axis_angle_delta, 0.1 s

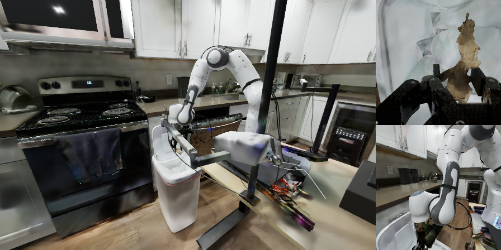R 395 309 -239, -11 0 -99, 14 99 -2, 43. Camera -461 827 323, 77 -54 -34, -58 -82 0

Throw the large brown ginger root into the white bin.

position: 0.0 0.4 -0.8; rotation: 0.45 -0.19 0.87 2.9; gripper: 0.3
